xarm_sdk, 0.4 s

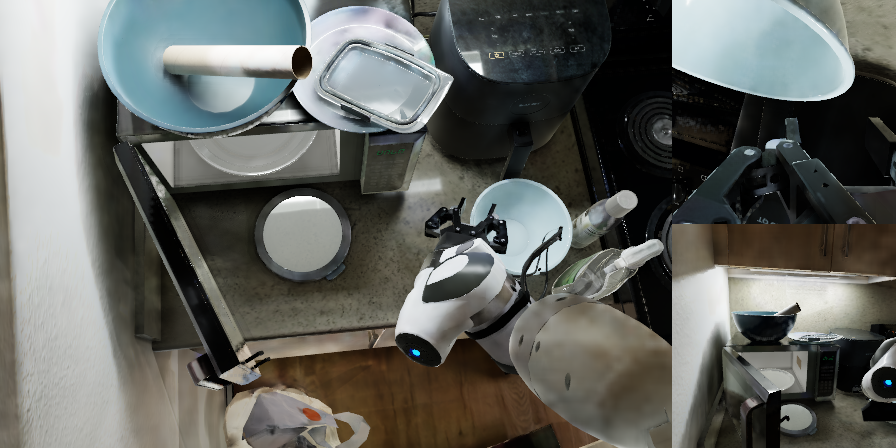R 575 -102 118, 58 -65 -49, 61 75 -26, 49. Camera 342 252 1126, 27 -10 -96, -34 -94 0
arm.set_servo_cartesian([574.8, -101.7, 118.0, -151.7, 56.2, 165.0])
arm.set_gripper_position(470)

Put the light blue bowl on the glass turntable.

arm.set_servo_cartesian([585.2, -102.5, 118.1, -150.9, 57.6, 166.9])
